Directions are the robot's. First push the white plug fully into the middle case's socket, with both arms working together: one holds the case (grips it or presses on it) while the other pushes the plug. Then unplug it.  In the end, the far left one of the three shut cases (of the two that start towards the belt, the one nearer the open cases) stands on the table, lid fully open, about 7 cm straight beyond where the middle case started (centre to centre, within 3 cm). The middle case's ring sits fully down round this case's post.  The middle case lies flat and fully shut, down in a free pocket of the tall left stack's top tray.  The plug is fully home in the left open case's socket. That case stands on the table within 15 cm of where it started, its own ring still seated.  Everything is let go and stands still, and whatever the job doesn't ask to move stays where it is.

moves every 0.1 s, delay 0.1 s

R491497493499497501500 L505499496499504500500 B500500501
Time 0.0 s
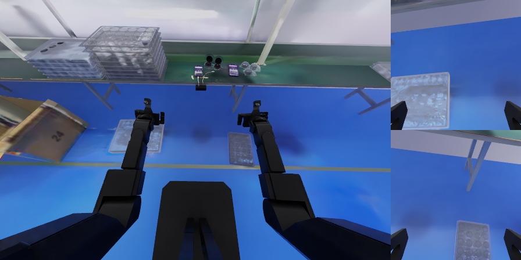C560 R575631348511552585599484497099e578609229 L437632351494553585599515498099e428609233

R483497485497494501500 L508496493499507500500
R475492478497490502492 L510495488499509501490
R471492474496488502492 L510493486498510502490
R475491473496489501500 L511493487498511501494
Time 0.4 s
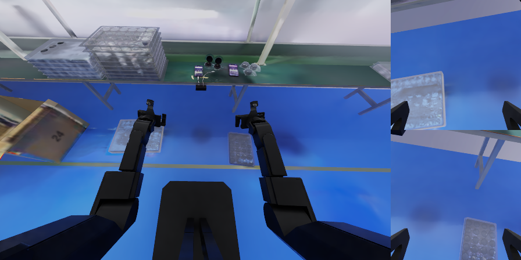C560 R566629342499556583599487510091e578609226 L442632347504556583598514486089e426608231

R475488475497489501495 L512491488499512501493
R473488475497488502495 L510492488499512502493
R472489474497488502500 L510493487499511502500
R474490474496489501495 L512493487498511501493
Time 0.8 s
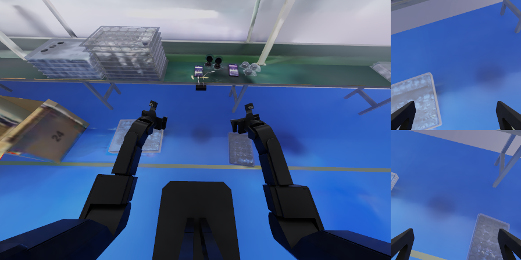C560 R555625333485561578596490526086e580608221 L449630343518558579594514469082e421607229

R472490474496489501495 L513493486498512501493
R472489475497488501500 L512493487499512502500
R472489474496488502500 L512492486498513501493
R474490474496489502500 L516492486497514501493
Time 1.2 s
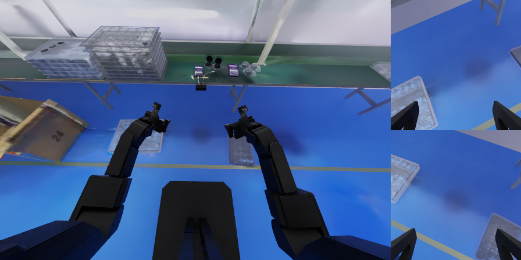C560 R543621324472565570591495542081e581608218 L456629337532562572587511451072e416605229

R480492480498491502500 L510492490499510502500
R482494482498492501493 L514490490499512501493
R484496481496492500493 L519490486498516501493
R485496484497494501495 L520488486499517502489
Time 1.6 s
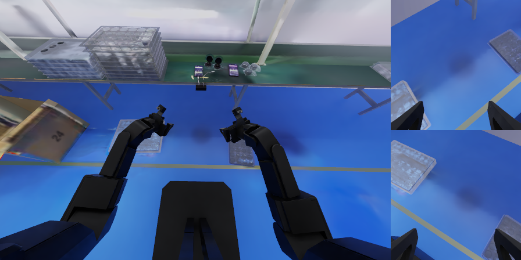C560 R535618317462568563585499552074e582608217 L464628330545566560575509434061e412603230

R491497489499496501500 L519486488499517501493
R497500493 L521486487499518501489
R499501494 L520488488498517501493
R500502495 L520488487498517501490
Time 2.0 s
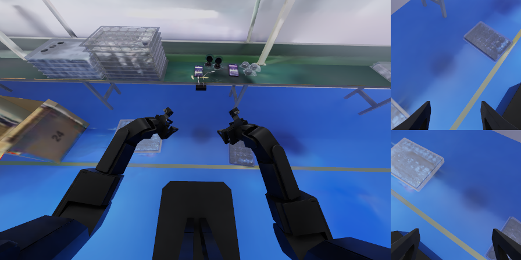C560 R532617316460568562584499555074e582608218 L475625321560569541553504415045e407600236

R501502496 L517491489499516501493
R501502496 L509494495500510501500
R501502496 L506495497499507502494
R500502497 L506496495498507501495
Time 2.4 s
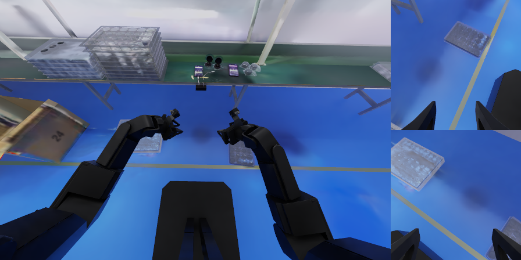C560 R532617315460568561583500555074e582608217 L481623317565570530540502408037e406598240

L507495497500507501500
L502496500500505501500
L501497500499504501500
L500497500500503501500
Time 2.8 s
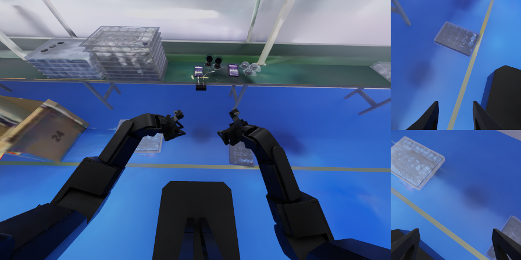C560 R532618315460568561583500555074e583607217 L484622314567570522531501405034e406597243

L501497500500504501500
L502497499500504500500
L500497502500503501495
L499497501499502501495
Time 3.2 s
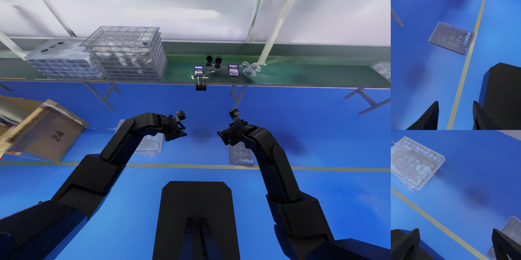C560 R532618315460568561583500555074e583607217 L486621312569571517525500403033e406597245

L498498503
L496498505
L495499505
L495498504
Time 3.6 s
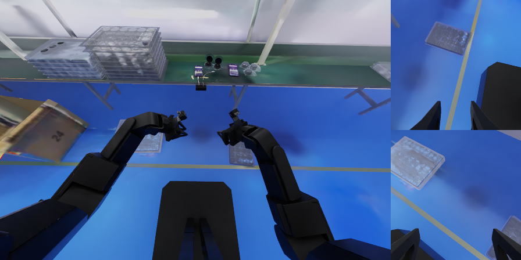C560 R532618315460568561583500555074e583607217 L487621312569571516524499403030e406596246

L496498504
L496498504
L497498504
L498499502
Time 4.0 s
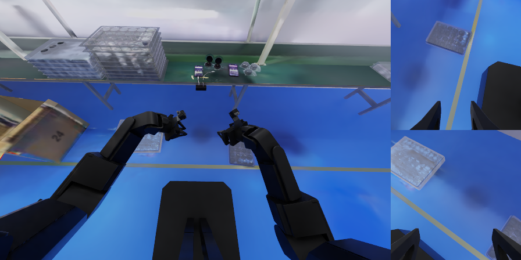C560 R532618315460568561583500555074e583607217 L486621313568571516524499403030e406596247

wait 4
B505499501
B510498501
B515497500
B518497500
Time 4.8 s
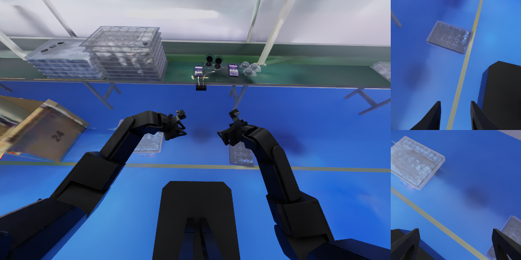C560 R532618315460568561583500555074e583607218 L486621314568571517524500403030e406596248

B520496500
B520496500
B520496500
B520495500
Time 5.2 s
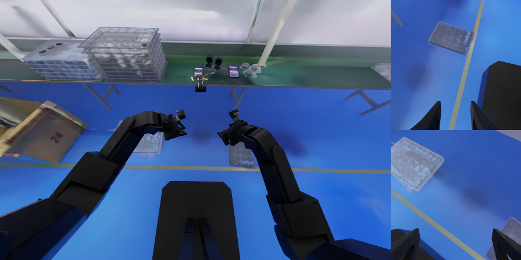C560 R534617319459568561583500556074e585607222 L488620317568571517525500403030e408595251

B520495500
B520495500
B520495500
B520496500
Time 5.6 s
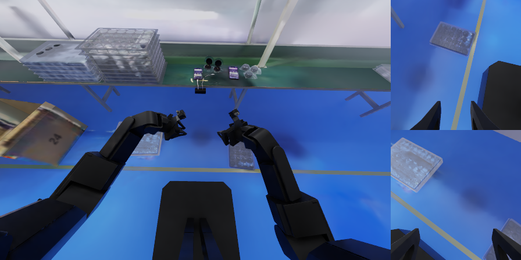C560 R538615318459568561583500556074e589605220 L492618316568571517525500403030e412593249

B520496500
B520496500
B520496500
B520496500
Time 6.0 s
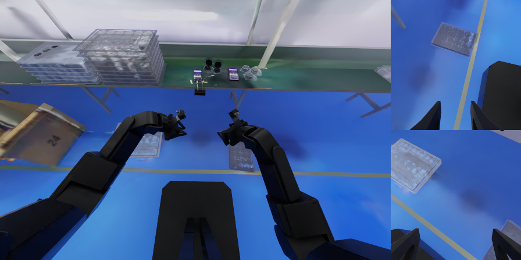C561 R535614317460568561583500555074e586604219 L489618315568571517524500403030e408593249

B520495500
B520495500
B520495501
B520495500
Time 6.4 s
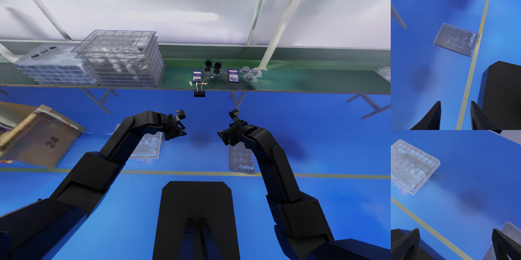C561 R536616316459568561583500556074e587605218 L490619314568571517524500403030e410594248

B520496500
B520496500
B520496500
B520496500
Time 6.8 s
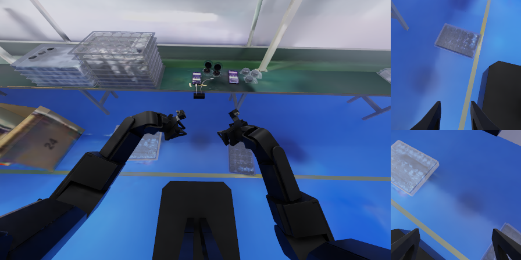C560 R539616318459568561583500556074e590605220 L493619316568571517524500403030e412594250

B520495500
B520495500
B520495500
B520496500
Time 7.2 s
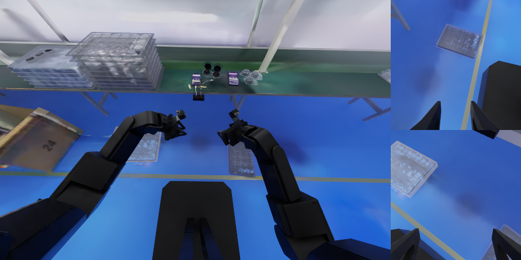C561 R537620317460568561583500556074e587609219 L490623315568571517524500403030e410598249

B520496500
B520496500
B520496500
B520495500
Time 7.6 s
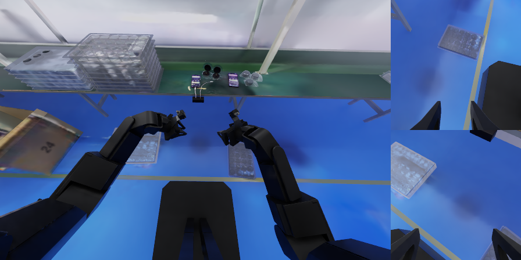C561 R534617318459568561583500556074e585606221 L487620316568571517525500403030e407595250

B520495500
B520495500
B520496500
B520496500
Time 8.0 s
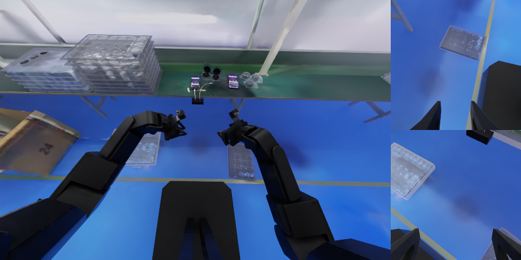C560 R535617315460568561583500555074e585607217 L489620313568571516524500403030e408595248

B520496500
B520496500
B520495500
B520495500
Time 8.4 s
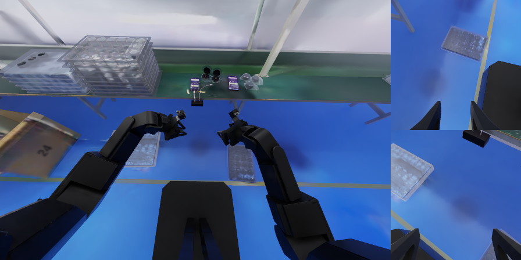C560 R534615318459568560583500556074e586605220 L488618315568571517525500403030e408593248

B520495500
B520495500
B520496500
B520496500
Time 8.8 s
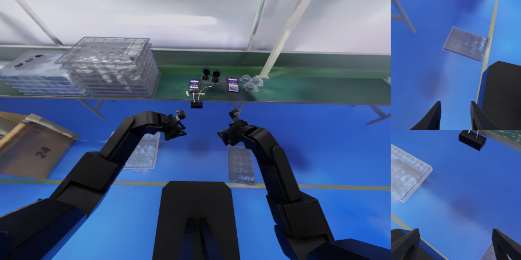C561 R537614314460568561583500555074e587604216 L490617312568571517524500403030e410592246

B520496500
B520496500
B520495500
B520495500
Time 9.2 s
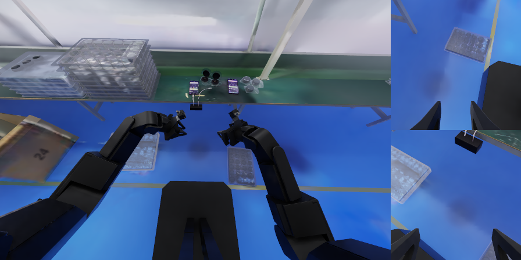C560 R541615318459568561583500556074e592605221 L494619316568571517525500403030e415594249

B520495500
B520496500
B520496500
B520496500
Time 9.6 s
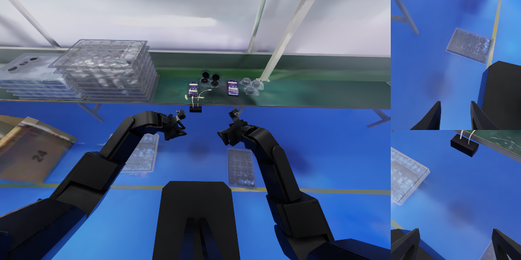C561 R534614317460568561584500555074e584604219 L487617316568571516523500403030e407592250

B520496500
B520495500
B520495500
B520495500
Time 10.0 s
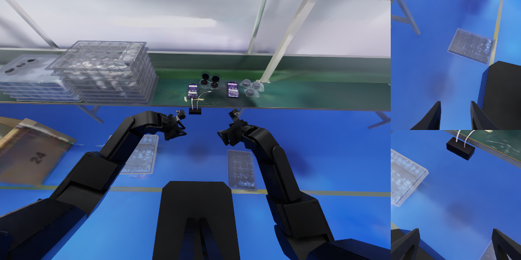C561 R537617315460568561583500555074e587606217 L490620313568571516524500403030e410595247

B520496500
B520496500
B520496500
B521496500
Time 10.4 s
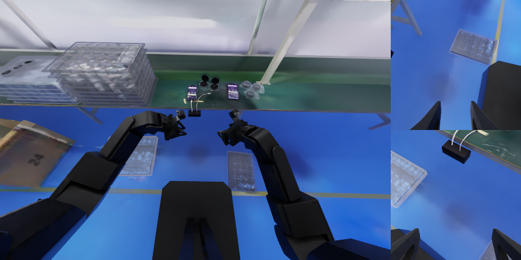C560 R532611319460568561583500556074e583600221 L486614317568571517524500403030e406589251

B520495500
B520495500
B520495500
B520495500
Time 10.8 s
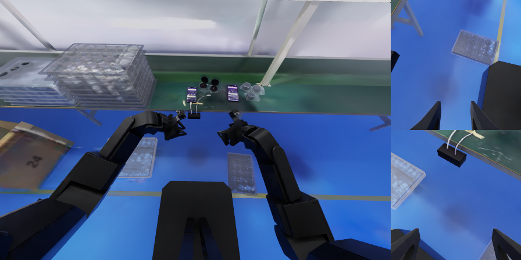C561 R534613322459568561583500556074e585603224 L487616320568571517524500403030e407591254

B520496500
B520496500
B520496500
B520496500
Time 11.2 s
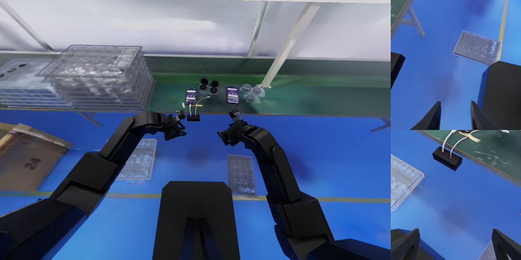C560 R536615320459568561583500556074e587604222 L490618317568571517525500403030e410593251

B520495500
B520495500
B520495500
B520496500
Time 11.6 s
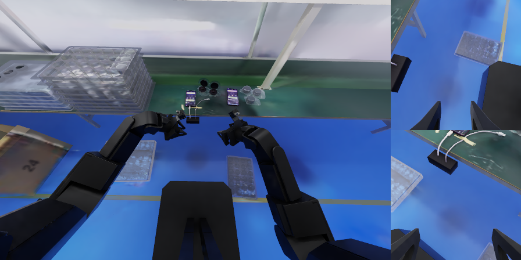C560 R539616321460568561583500555074e589606223 L492619319568571517524500403030e412594253

B520496500
B520496500
B520496500
B520495500
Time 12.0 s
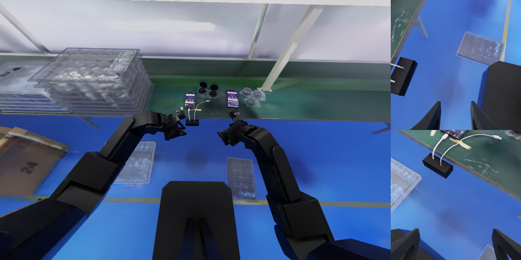C560 R535616320459568561583500556074e587605222 L489619318568571517525500403030e409594251

B520495500
B520495500
B520496500
B520496500
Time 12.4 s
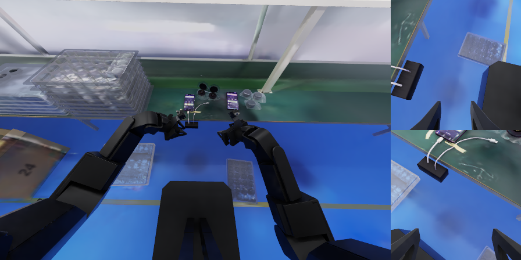C560 R536613317460568561583500556074e587602220 L490616315568571517524500403030e410591249

B520496500
B520496500
B520495500
B520495500
